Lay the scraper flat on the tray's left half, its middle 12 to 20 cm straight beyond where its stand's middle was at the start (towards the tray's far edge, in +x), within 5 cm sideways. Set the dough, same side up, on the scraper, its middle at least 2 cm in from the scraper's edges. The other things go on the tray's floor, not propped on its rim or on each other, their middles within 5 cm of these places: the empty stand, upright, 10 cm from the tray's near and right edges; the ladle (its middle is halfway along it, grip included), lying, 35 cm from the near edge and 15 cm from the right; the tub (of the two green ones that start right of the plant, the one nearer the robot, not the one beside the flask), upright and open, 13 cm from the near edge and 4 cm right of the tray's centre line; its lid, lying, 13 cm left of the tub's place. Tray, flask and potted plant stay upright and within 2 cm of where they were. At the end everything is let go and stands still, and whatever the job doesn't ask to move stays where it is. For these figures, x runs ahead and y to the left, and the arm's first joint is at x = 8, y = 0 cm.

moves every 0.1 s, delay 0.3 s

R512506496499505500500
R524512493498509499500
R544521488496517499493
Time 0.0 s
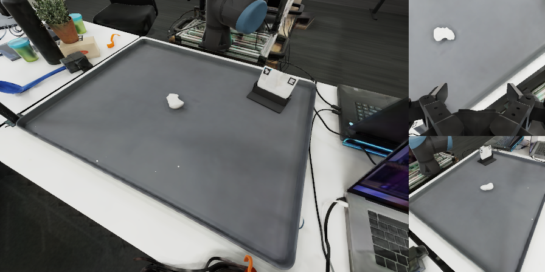C553 R485531400503600500462501593085

R555527485495521499493
R565532482494525499488
R566533482494525499494
R567533482494525500489
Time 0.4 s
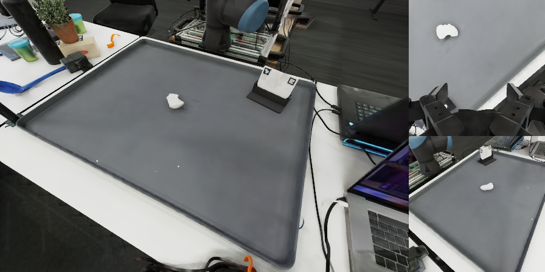C553 R498537396503600495479505598078

R567533483495525501495
R567534483495525501490
R567534483495526501495
R566534483495525502489
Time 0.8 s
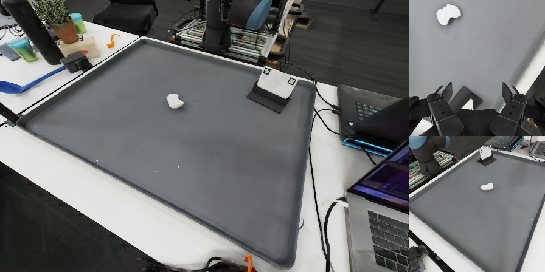C553 R521548389500599487510513599067

R566534483495526503494
R563534484496524503490
R560532485496523503500
R546525489497518503494
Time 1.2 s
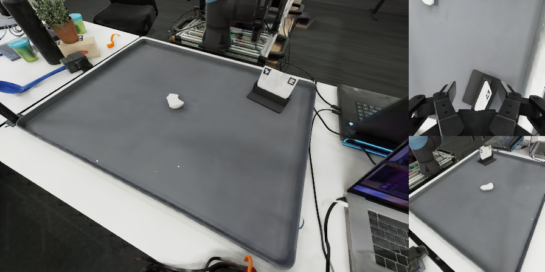C553 R545559381492598481540521589057

R536519491498514503500
R518510496499507501500
R508505498500503500500
hold
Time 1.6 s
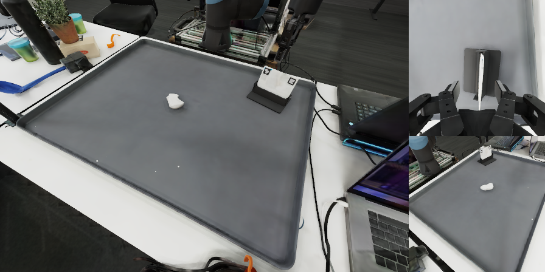C553 R563569376484597480560526576050

hold
hold
hold
R498513498500501500480
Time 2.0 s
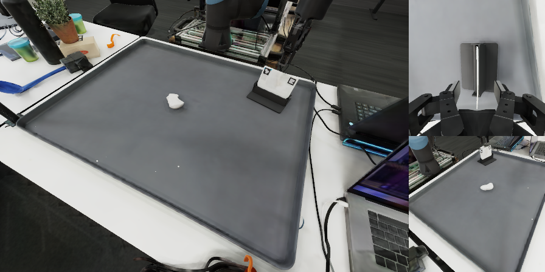C553 R565570375483596480562526574050

R497524494500501500480
R496528493500501500481
R496523495
R498513498
R499506500
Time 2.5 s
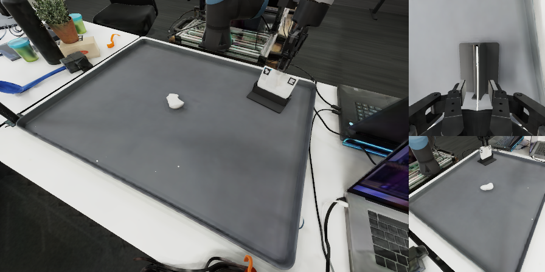C553 R564576374483596480563526573030

R500501501500500500470
R500500501500500500470
R500500501500500500471
R500500500501500500487
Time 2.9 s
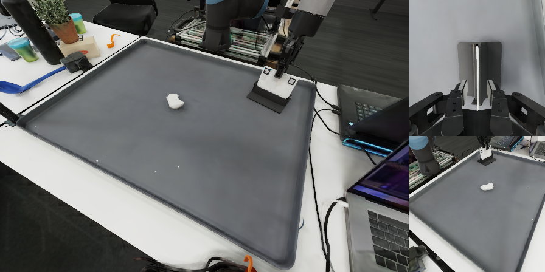C553 R564579373483596480563526573029

R502487503
R505474506
R506465508
R506466507
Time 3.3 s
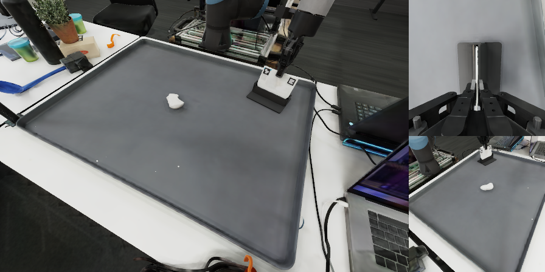C553 R564578373483597481563526573003

R504478504
R502490501
hold
hold
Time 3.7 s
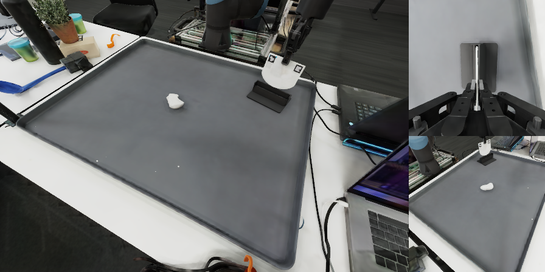C553 R566567376483597481563526573003

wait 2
R494496489504503496497
R487492478509506492497
R478492461517512484497
R473496454521515479497
R470506448523518474497
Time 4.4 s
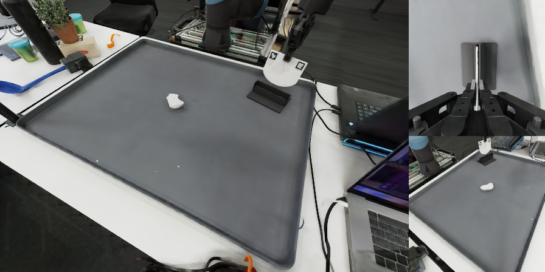C553 R564566373487598485566520572003

R470514449522518472497
R470520448521518470497
R470521449520518469497
R471522450517518469497
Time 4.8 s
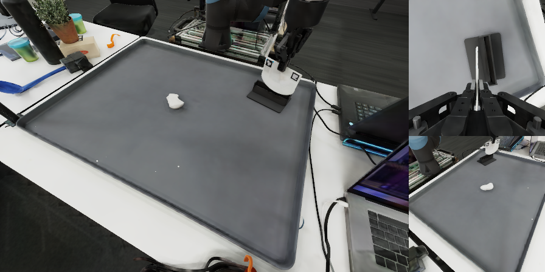C553 R554567356516598512580480557003

R472522451515518469497
R481527465510512478497
R488532478506507486497
R496528494502502495497
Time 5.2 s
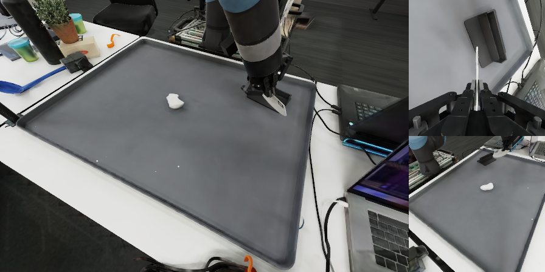C553 R543574338556579523573439531003

R497520497
R500509500
R500505500
hold
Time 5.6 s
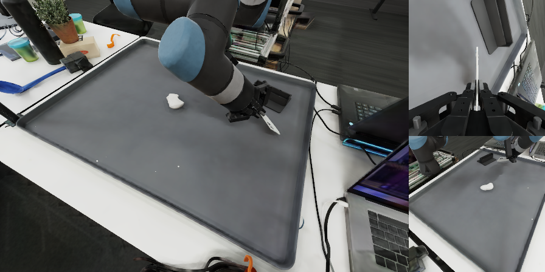C553 R540583332567571523567429523003

hold
R500501500500500500525
R500500500500500500525
R495508498500500500525
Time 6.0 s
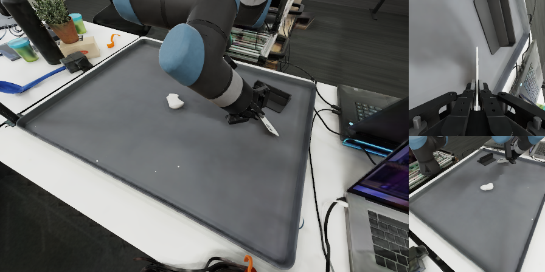C553 R540584332567571523567429523003

R490516496500500500512
R485521494
R484520494
R480514493
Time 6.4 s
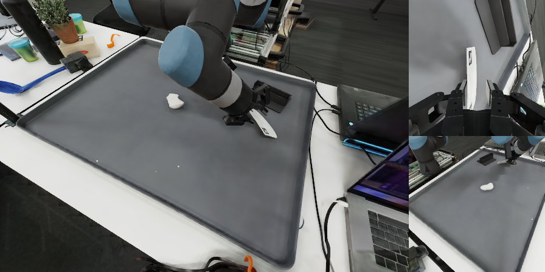C553 R539587332567571523567429523028

R476507491
R472487490498500505508
R470471490497500509508
R457468506493499517521
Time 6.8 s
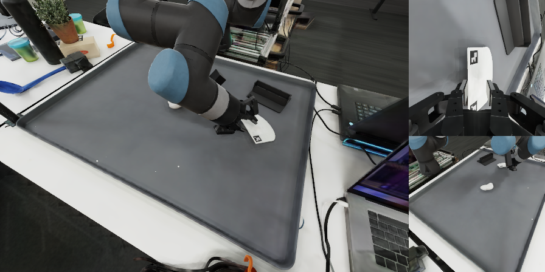C553 R532592330567571523567429523028

R444477520491497522513
R436492537490496525523
R436500542490496525511
R437506546490496524521
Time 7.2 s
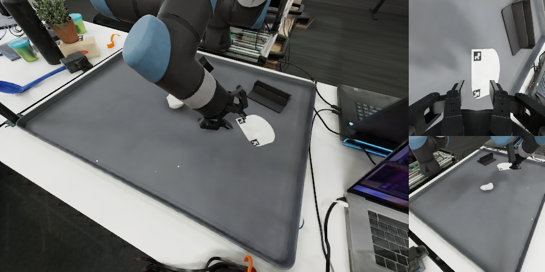C553 R518584331553583519578443528049

R437506546490496524512
R440505544490496522520
R443505542490496521510
R455503533492497516513
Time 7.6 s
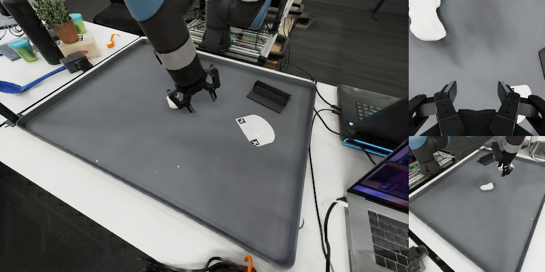C553 R495586347525596511589473537070

R465502525494497513505
R481500513497499507505
R491499506498499503500
R499498500
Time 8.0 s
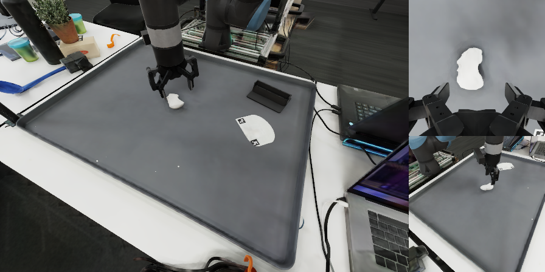C553 R478588361503600501590497543084

hold
hold
hold
hold
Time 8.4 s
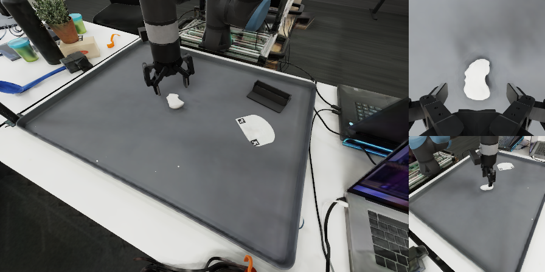C553 R476588362501600500590499544085

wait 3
R500512498500503500477
R501524496500506500477
R501529497500506500478
R501525499501503500494
R501515501
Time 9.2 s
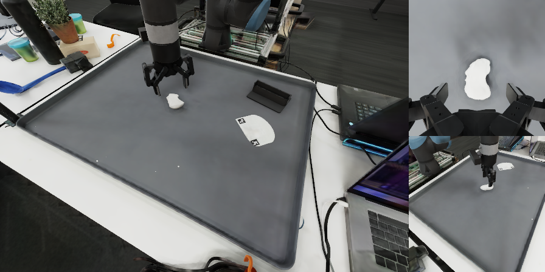C553 R476591361500600500591500540068

R501508501
R501502501500500500460
R501501501500500500460
R501501501500500500460
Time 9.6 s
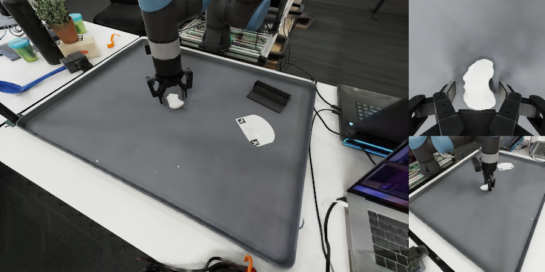C553 R476597361500600500592500538062

R501500501500500500460
R501488501500500500461
R501477501500500500462
R500469500500500500462
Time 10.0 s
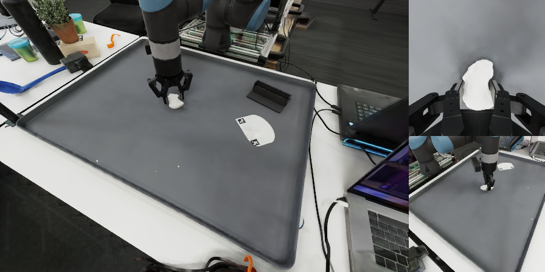C553 R476597361500600500592500538038

R500470499
R500481499
R500491499
hold
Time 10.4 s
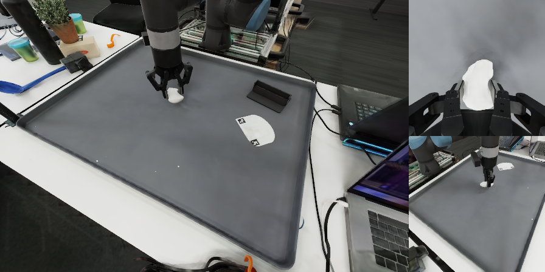C553 R477589362500600500592500538038

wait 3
R511499494500497500490
R524499489500495500490
R544499482500490500490
R554500478500489500490
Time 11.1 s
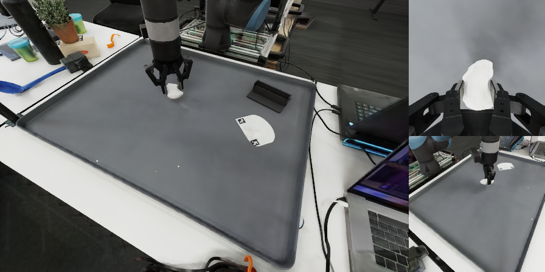C553 R477587361500600500592500539038

R563500474500486500490
R565501473500486500490
R568501473500486500490
R568501473501486500490
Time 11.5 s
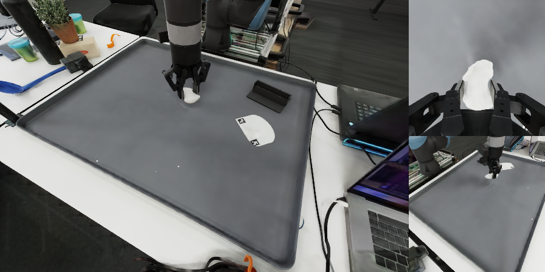C553 R495586353500600500586500551038

R568500473501486500490
R567501473501486500490
R565504474500487500490
R562507475500487500490
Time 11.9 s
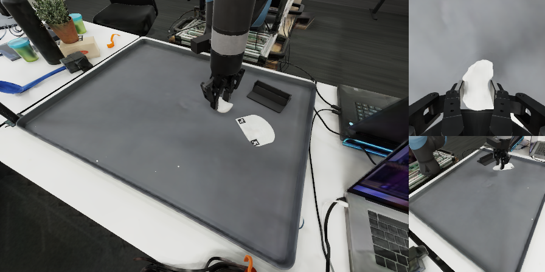C553 R520586343500600500576500565038

R541519484500491500490
R522529492501495500490
R504529499
R502521500
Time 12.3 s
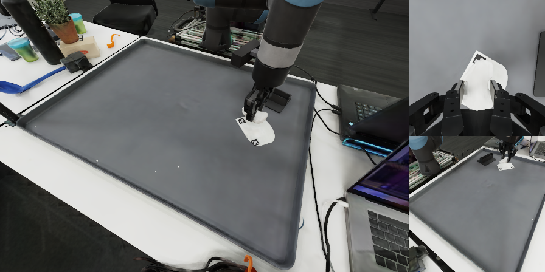C553 R541587333500600499564501577038

R500511501
R500506501
R499503501
R499503501
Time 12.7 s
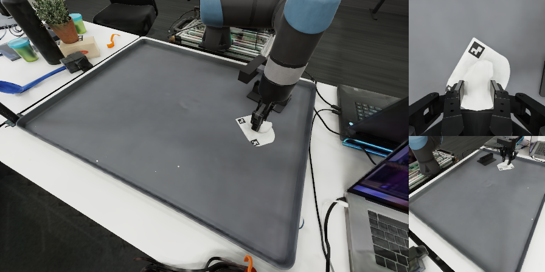C553 R543595333500600500564500577038

R500503501
R500502501
R500502501
hold
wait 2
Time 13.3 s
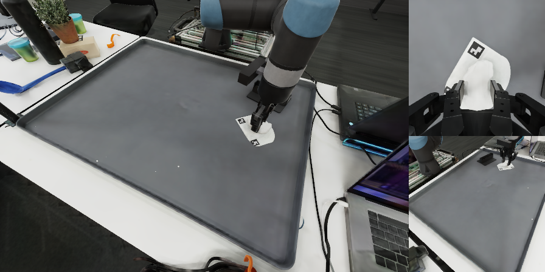C553 R543595333500600500564500577038

hold
R499500500500500500523
R499499500500500500523
R500485500500500500523
R500471500500500500516
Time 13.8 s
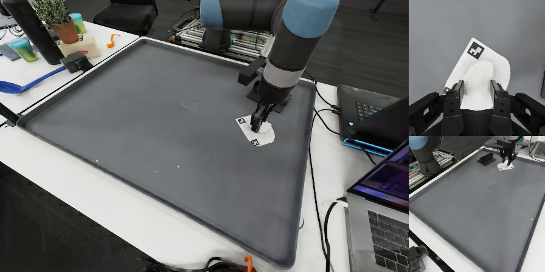C553 R543596333500600500564500577038

R508459515
R515459531
R526474553
R531490562
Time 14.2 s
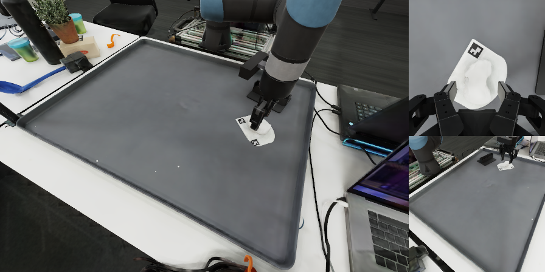C553 R543588334500600501564500577060

R533503566
R532503562
R525502549
R520501538
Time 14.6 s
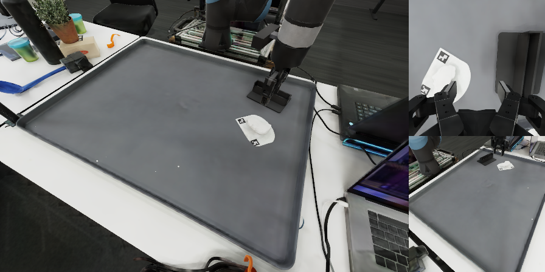C553 R553583355500600501564500577060

R510499519
R505498508
R501498500
R500498499
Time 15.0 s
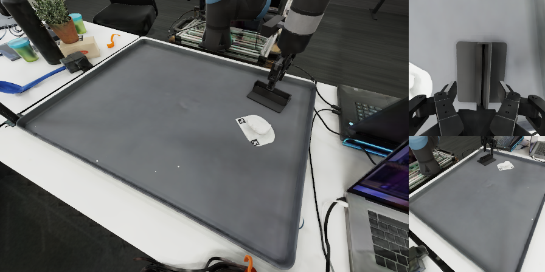C553 R561584370500600501564500577060

R500498499
R500498499
hold
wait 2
R501509501500501500486
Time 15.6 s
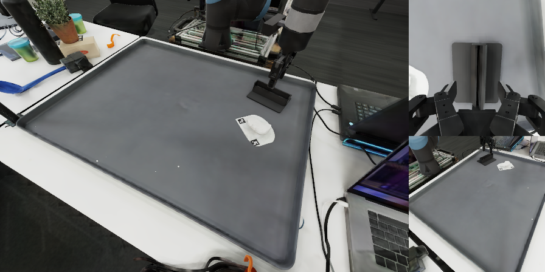C553 R561584370500600500564500577060

R501519502500502500486
R501528502500501500487
R500530501
R500525501
R500519501
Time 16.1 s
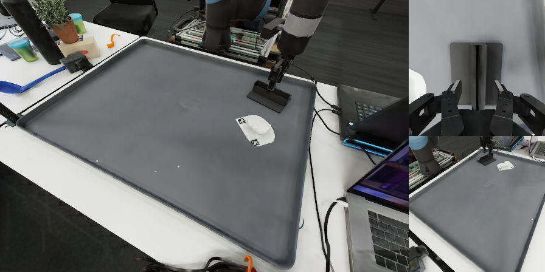C553 R561589370500600500565500576046

R500510501
R500505501
R500502502500500500460
R500501502500500500460
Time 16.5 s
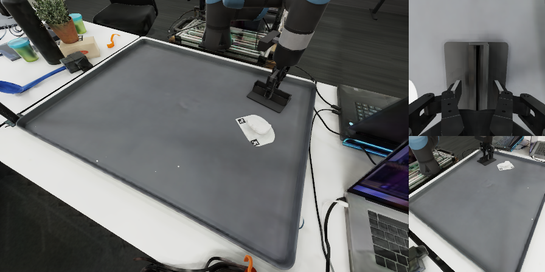C553 R561596370500600500565500576046

R500501501500500500460
R500500501501500500470
R500492501500500500475
R500483501500500500475
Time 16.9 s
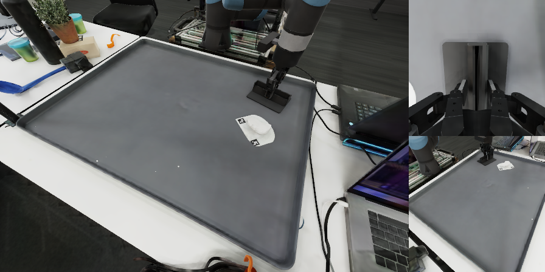C553 R561596370500600500565501576025

R500477500500500500475
R500477499
R500486499
R500493500
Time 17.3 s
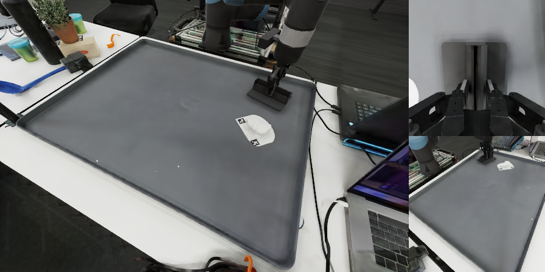C553 R561591371500600500565500576025

hold
hold
hold
hold
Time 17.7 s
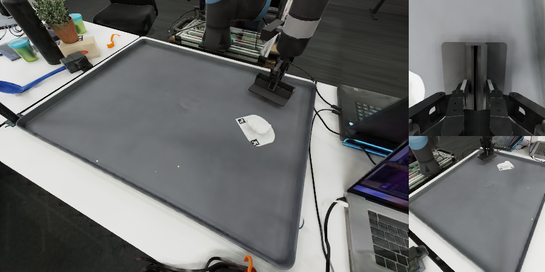C553 R561587370500600500565500576025

R487500507
R474500514500499500490
R453499525500497500490
R443499531500496499490
R433498536500496499490
R432498537500496500490
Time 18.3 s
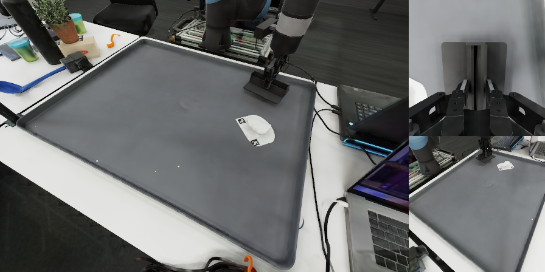C553 R554587375500600500564500577025

R431498537500496500490
R431499538500496500490
R430499538500496500490
R430499539500496500490
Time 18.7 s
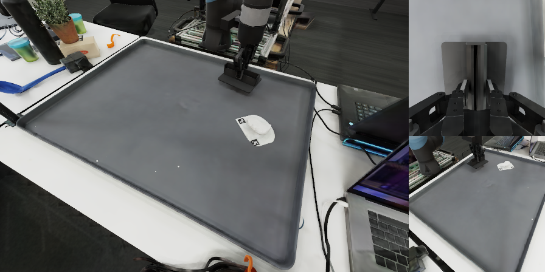C553 R529587389500600500559500581025

R430499538500496500490
R430499539500496500490
R431499538500496500490
R431499539500496500490
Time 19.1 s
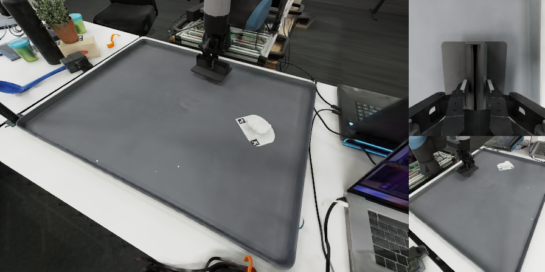C553 R504586403500600500555500583025

R431499538500496500490
R431499538500496500490
R431499538500496500490
R431499538500496500490
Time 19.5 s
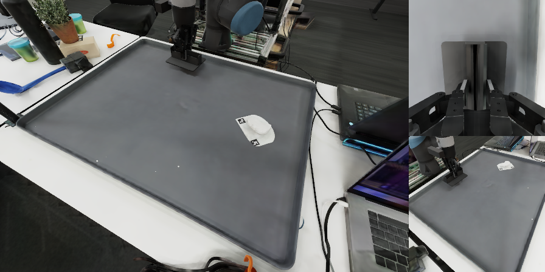C553 R479585417500600500551500586025

R431500537500496500490
R432502536500496500490
R452514526500497500490
R471526516
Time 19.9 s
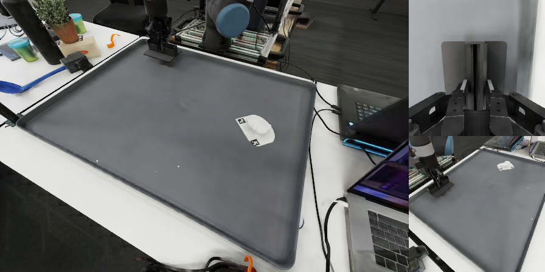C553 R455585431500600500547500589025

R490528505
R495522502
R500510500
R500505500
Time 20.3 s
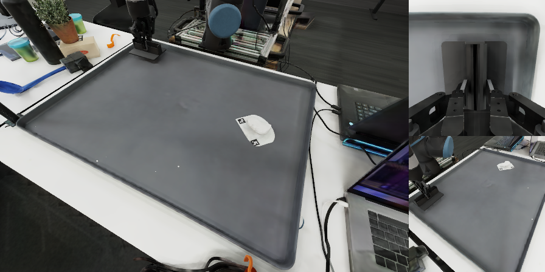C553 R441592438500600500544500590025

hold
hold
hold
hold
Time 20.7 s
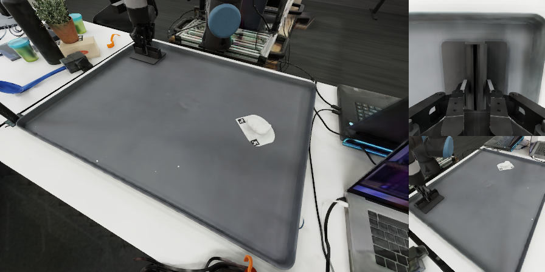C553 R441595438500600500544500590025

R500500501500499500525
R500500500500499500525
R500485500500500500525
R500470500500500499517
R487455491500493498500
R474452482500485497500
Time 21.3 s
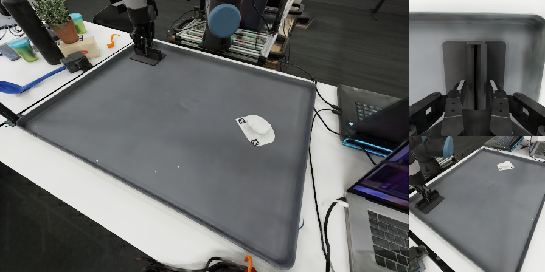C553 R441594438500600500544500590046

R454470467502473495500
R444491459503466493500
R437509453505462491500
R437509454505462492500
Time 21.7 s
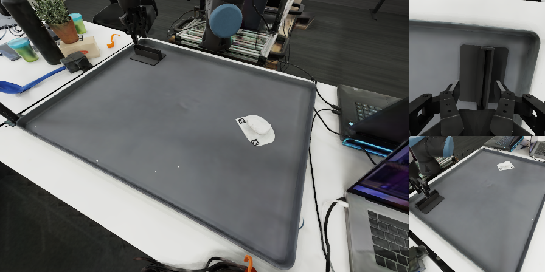C553 R433578433503600501529498596050

R435509458506462493500
R433508462506462494500
R428507471507463494505
R425506479508464495505
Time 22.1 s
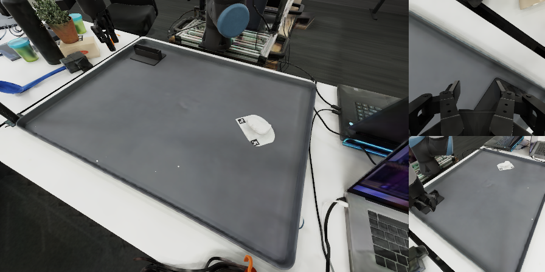C553 R410581417511599511481492598050

R425504491507467497511
R428503498507470498506
R442501503505477498509
R455501505504483498500
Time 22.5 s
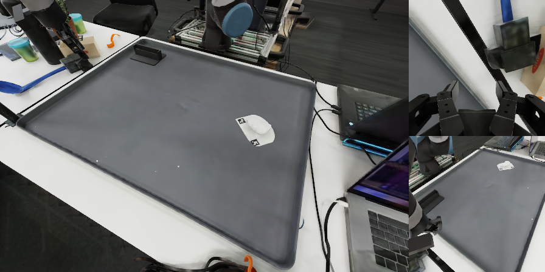C553 R383583409509597524440486579055

R478500504502492499500
R491501503501497500500
hold
hold
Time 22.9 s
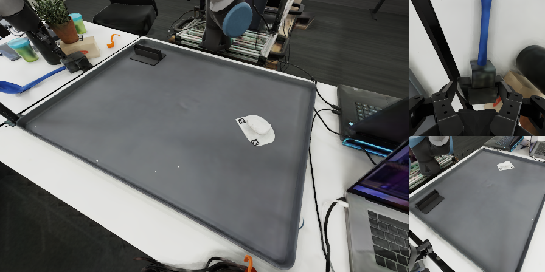C553 R365584410504595530423484562064

hold
hold
R498509504
R497519507500499500500
